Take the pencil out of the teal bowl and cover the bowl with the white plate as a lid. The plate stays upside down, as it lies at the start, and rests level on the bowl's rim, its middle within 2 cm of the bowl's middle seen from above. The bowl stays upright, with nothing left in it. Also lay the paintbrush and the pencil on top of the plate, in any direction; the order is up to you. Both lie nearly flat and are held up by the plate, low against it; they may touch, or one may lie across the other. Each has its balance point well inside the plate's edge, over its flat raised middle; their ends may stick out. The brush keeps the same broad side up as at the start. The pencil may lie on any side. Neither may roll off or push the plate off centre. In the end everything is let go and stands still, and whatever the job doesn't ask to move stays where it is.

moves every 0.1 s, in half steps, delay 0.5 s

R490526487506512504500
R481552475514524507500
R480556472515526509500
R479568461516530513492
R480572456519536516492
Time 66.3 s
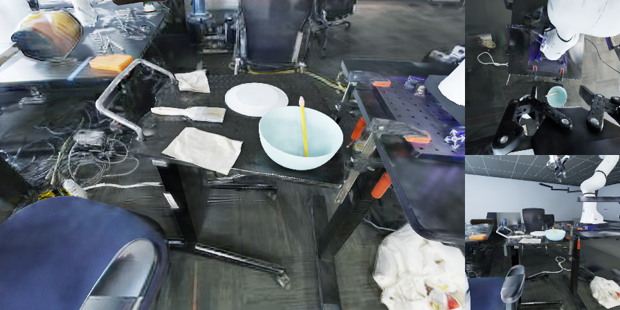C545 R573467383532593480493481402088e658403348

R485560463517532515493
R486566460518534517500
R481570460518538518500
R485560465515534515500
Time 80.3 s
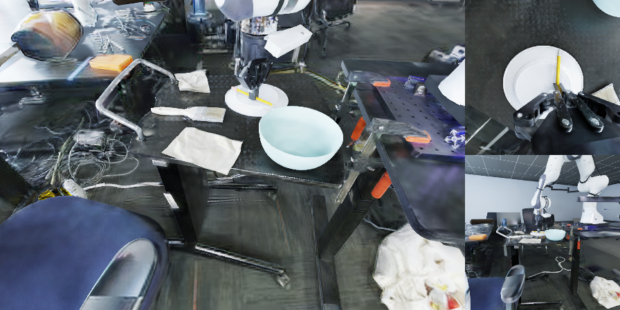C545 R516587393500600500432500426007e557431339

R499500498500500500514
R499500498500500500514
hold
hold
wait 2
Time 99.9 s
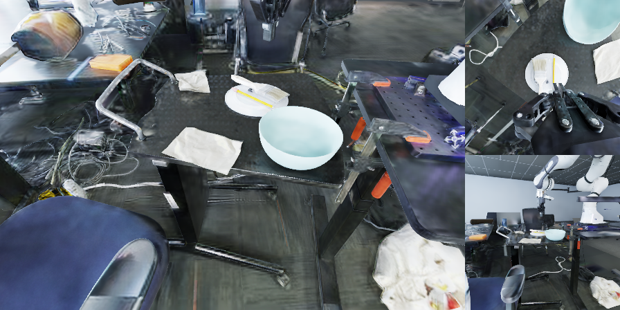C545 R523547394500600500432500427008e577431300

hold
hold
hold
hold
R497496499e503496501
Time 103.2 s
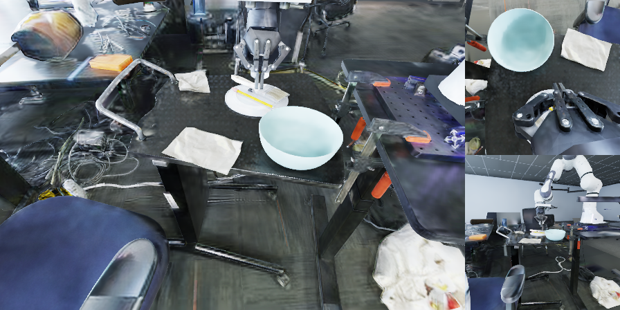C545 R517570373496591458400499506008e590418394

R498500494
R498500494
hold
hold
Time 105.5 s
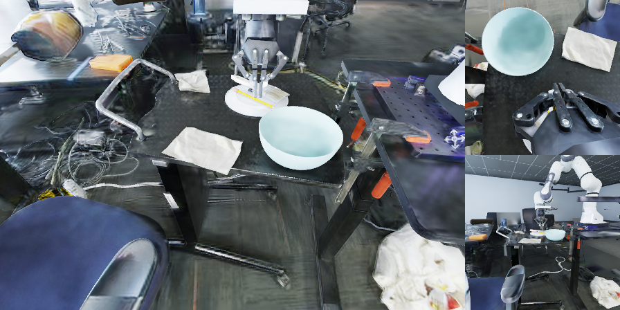C545 R516573371497591458400500508008e588421396

R502528499
R502552499498498501500
R504570498
R498564494
R493564494
R488560496
R485556500
R484554498
R484550498
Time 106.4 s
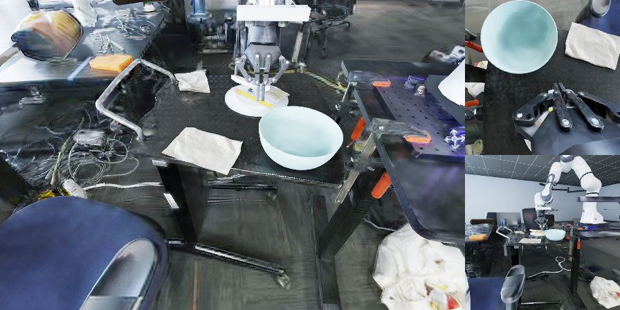C545 R518577372497591459400501508008e586423397

R486540497
R487538499
R487538499
R487538501
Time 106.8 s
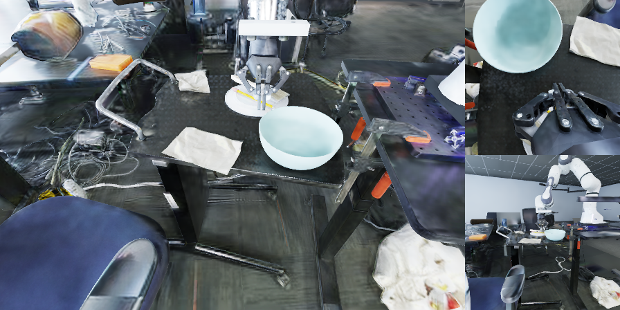C545 R519583372497591459400501508008e584427399

R488538498
R488538498498494501500
R490534498498494501500
R490530498
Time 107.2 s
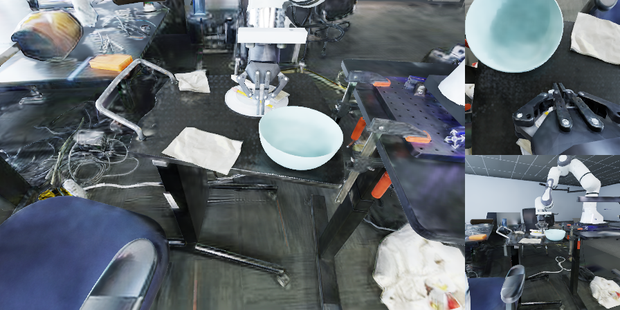C545 R518586371497591458400501508008e582430400

R490526498
R491524499
R491524499
R493522499
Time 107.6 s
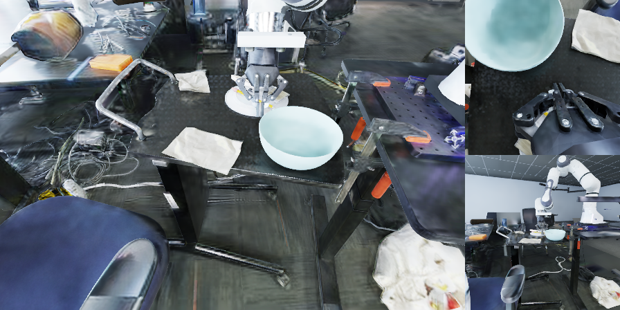C545 R518588372498591459400501508008e581431401

R495518498
R496510500
R500500500
hold
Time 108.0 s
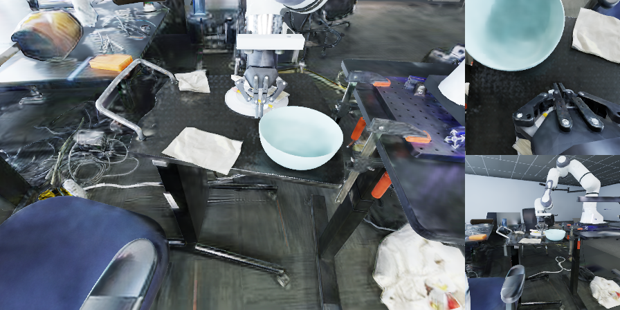C545 R518589371498591459400501507008e580432401

hold
hold
R503500503
R506500504
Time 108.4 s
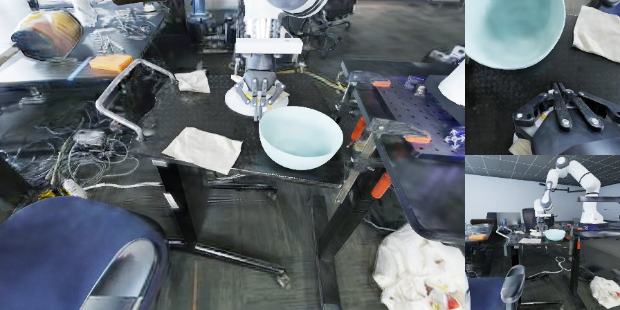C545 R517590371498591458400501506008e579434401

R509500507
R513502510
R516502513
R517502515
R517502515
R518502512
R517502510
R516502508
R516502508
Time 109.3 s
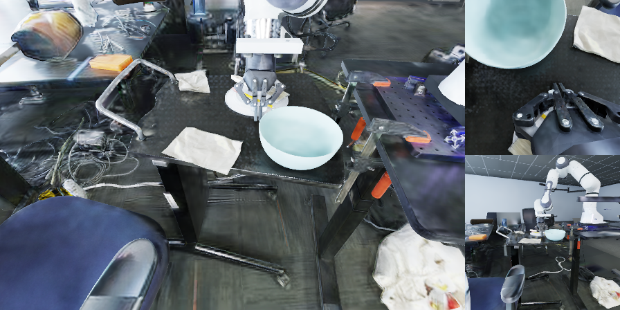C545 R517590372498591458400500505008e579434401

R516502508
R516502508
R516502508
R511502515
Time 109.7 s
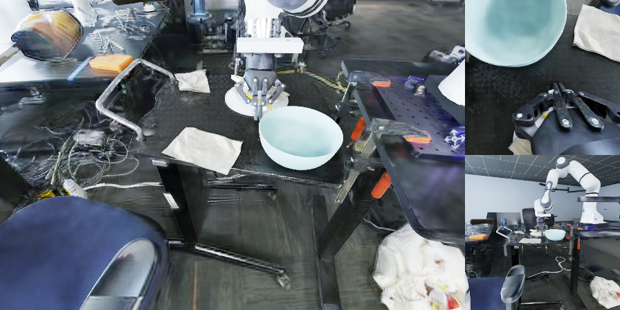C545 R517590372498591458400500505008e580434402

R504502520
R504502531
R503502538
R504502542
R507502538
R510502535
R510502524
R511502521
R511502521
R513502525
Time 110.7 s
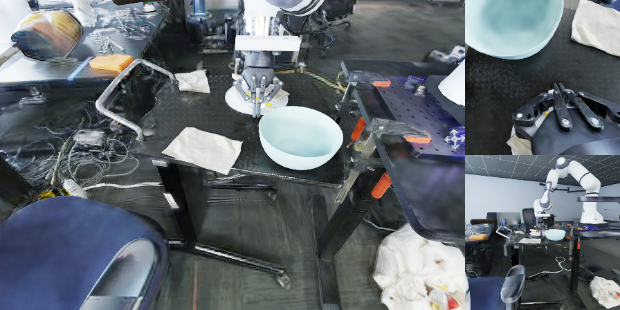C545 R517590376497591459400500506008e580434403

R513502527
R513502521
R500500500500500500500
hold
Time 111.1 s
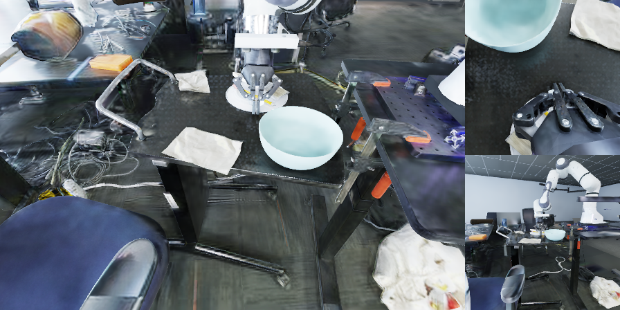C545 R516590379497591459400500506008e581435403

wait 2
R503500507
R502500516
R504500524
R505500533
R508500536
R510500535
R513500531
R514500529
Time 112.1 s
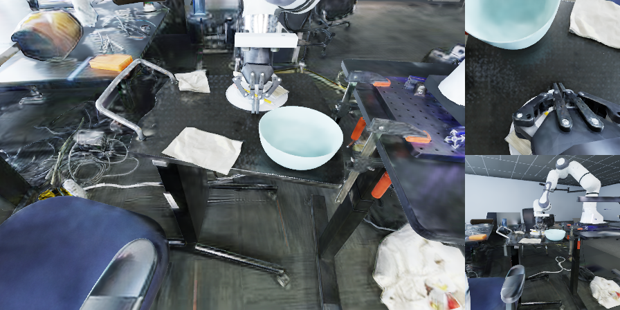C545 R516590381497591459400499506008e581435404

R513500527
R513500525
R513500521
R512500514
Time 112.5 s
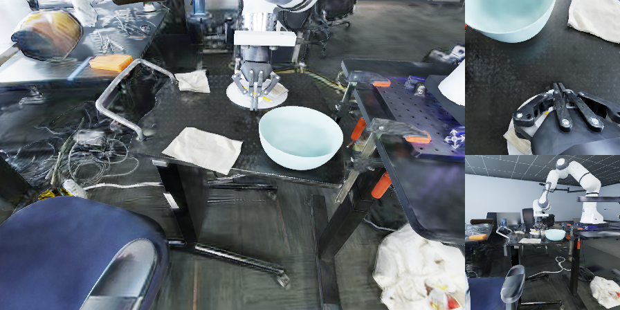C545 R516590384496591460400499506008e582435404

R511500511
R512500508
R512500508
R511500506
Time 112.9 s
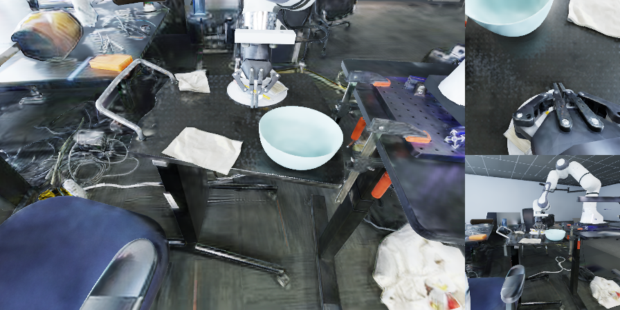C545 R516590387496591460400499506008e583435405

R508500503
R506500500
R504500498
hold
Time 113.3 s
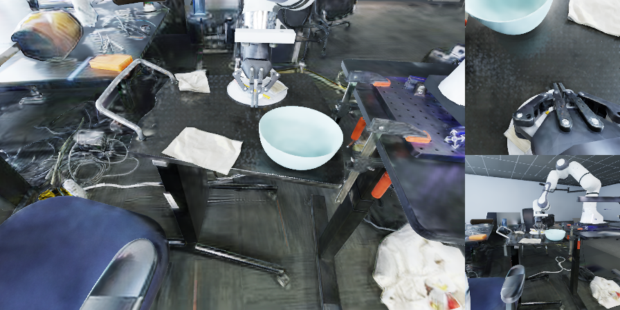C545 R516590388497591460400499506008e583435405

hold
hold
R503500507
R505500517
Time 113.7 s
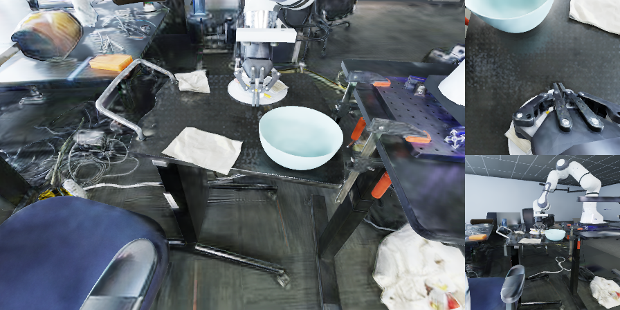C545 R517590389497591459400499506008e584435406

R505500528
R506500534
R505500537
R503500538
R502500536
R501500534
R499500535
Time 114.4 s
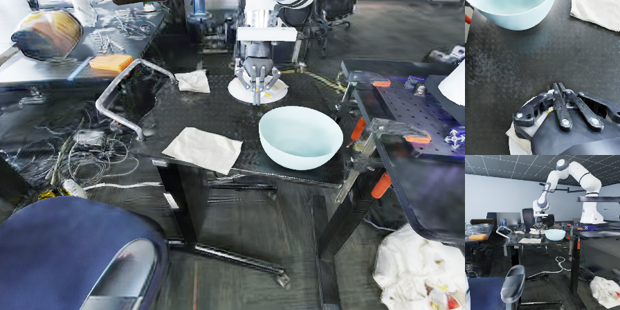C545 R518590391497591459400500506008e585435407

R499500535
R499500533
R500500530
R498500527
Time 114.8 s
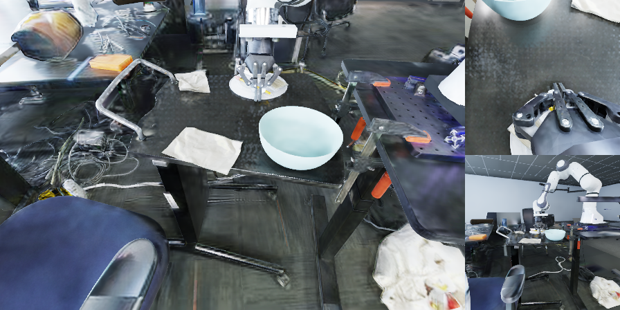C545 R519590397497591458400500506008e586436408

R497500523
R496500521
R496500521
R497500519
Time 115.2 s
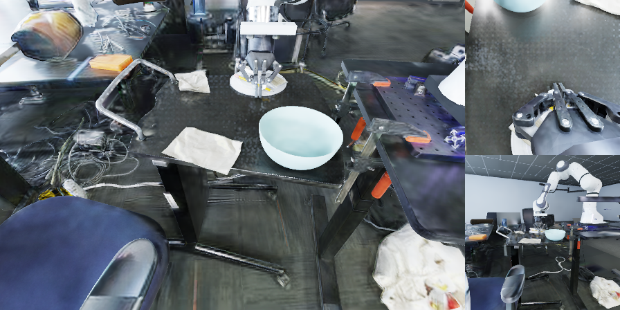C545 R520590402498591458400500506008e588436409

R497500514
R495500509
R495500504
R494500502
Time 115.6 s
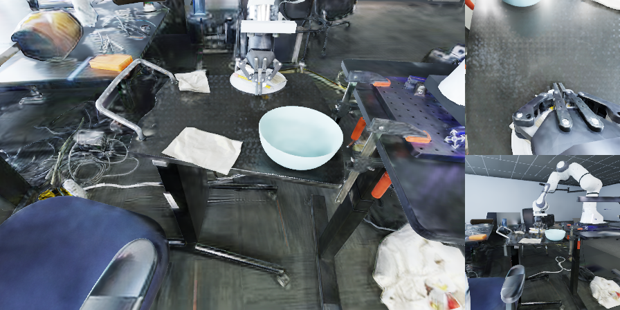C545 R521590405498591458400500506008e589437410

R494500502
R494500502
R494500502
R494500502
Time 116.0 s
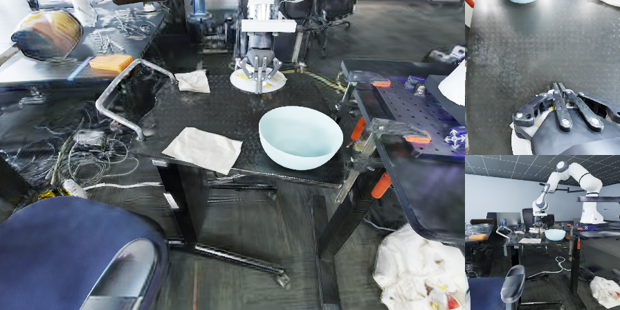C545 R521590407498591458400500506008e589437410

R494466496
R494432492
R500424500498516494500
R506420508494532490500
R515428515491546484500
R518440518488552481500
R518448517487554479506
R514452518487556479506
R511452521487556479507
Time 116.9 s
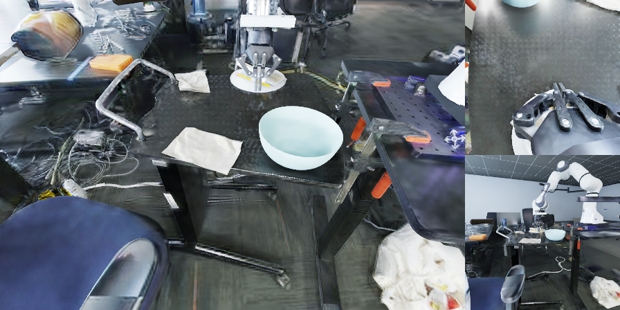C545 R520587408497590457400500508008e591435410

R510452524489556479500
R511452526489556479500
R511452526489556479500
R511454526486556478500
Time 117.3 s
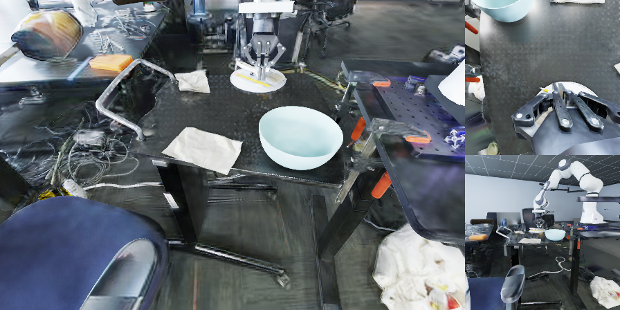C545 R524582412493588453405509530012e594432410

R511454526486556478500
R509456527486556478506
R509456527487556479506
R509458527487556479507
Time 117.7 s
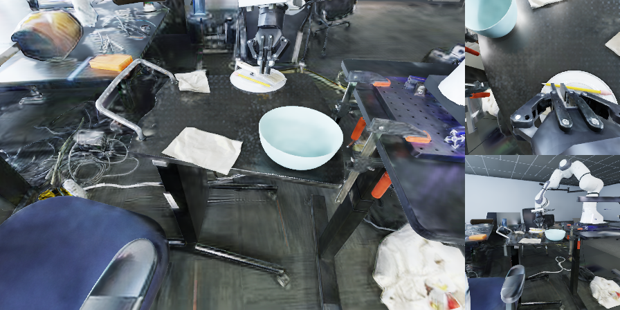C545 R526579417488586450417520552016e597431410

R509458527487556479500
R511460526486556478500
R509462527486556478500
R509464527485556480500
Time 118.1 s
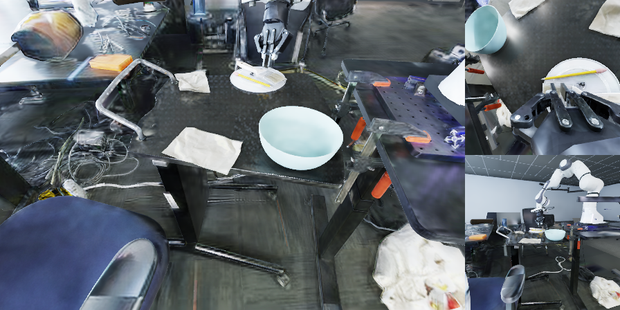C545 R529577423483584448435531570020e599430410

R509466527485556480500
R510468528485556480506
R510470528485556480506
R508472529485558480507
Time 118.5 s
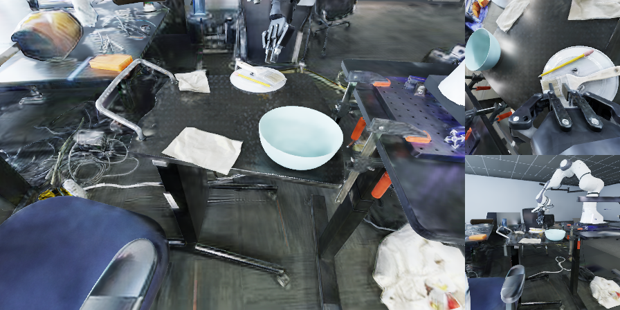C545 R532575428477582448458541581024e602429411

R508472529485558480500
R508472529485558480500
R509474531485556480500
R509474531485556480500
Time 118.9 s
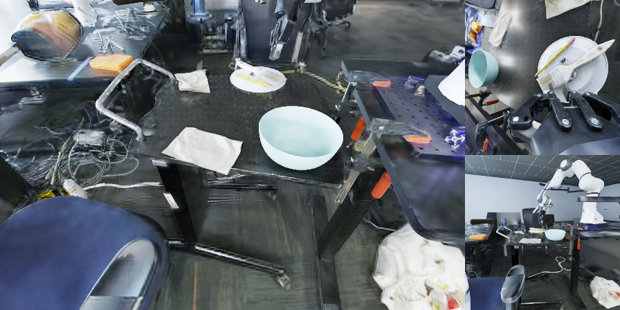C545 R535574434472581449484549586028e603429411

R507474532485558480500
R506474530486554482506
R503474527489550483506
R500474522492542486505
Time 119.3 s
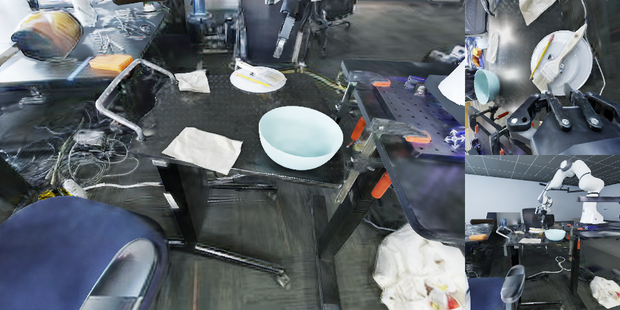C545 R538575440466580451511555583033e604429411

R495474513494532490500
R492474512496528491500
R493476514496528491500
R493476516496530491500
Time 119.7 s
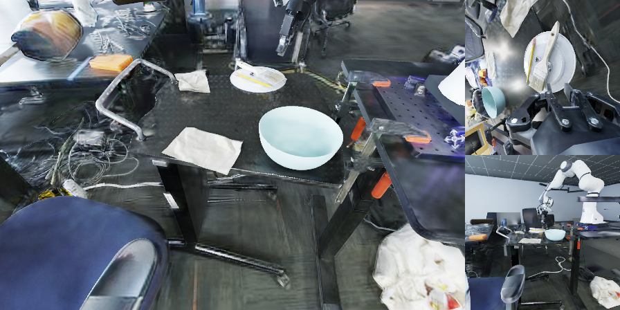C545 R541575445462580455536558573036e605429412

R496476517496530491500
R495476515499528492500
R491476510500522494500
R488474503500516496500
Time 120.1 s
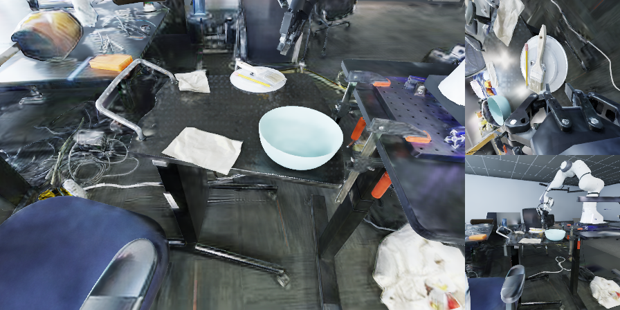C545 R543575448460581456548559565039e606429412

R487474499500512496500
R487474499501510497500
R487474499501510497500
R488478496503506497500
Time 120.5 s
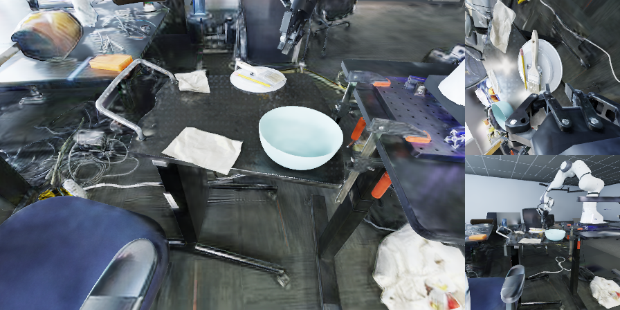C545 R544575450458581459556559558039e606429412

R492484492
R498492490
R502498490
R505502496
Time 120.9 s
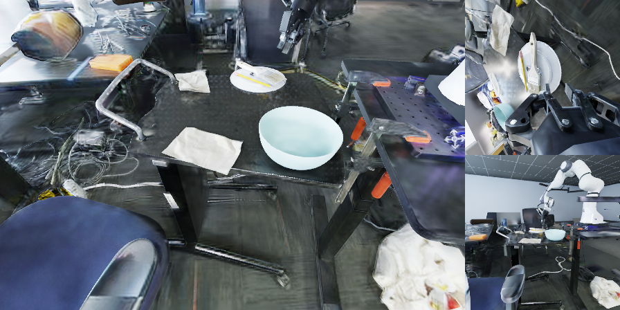C545 R544575451458581459559559556039e606429412

R504504500
R503504503
R502504504
R500502504
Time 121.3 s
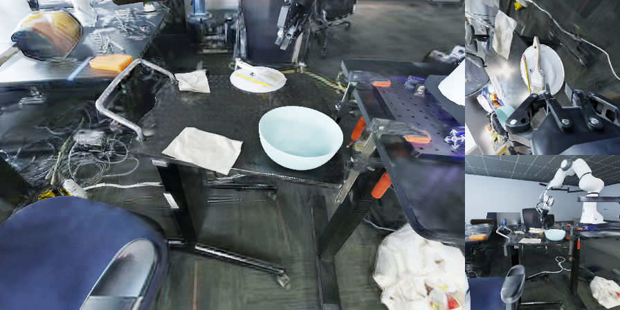C545 R542572451458582461561557555039e605427410

R497502503
R497502503
R497502503
R497502503
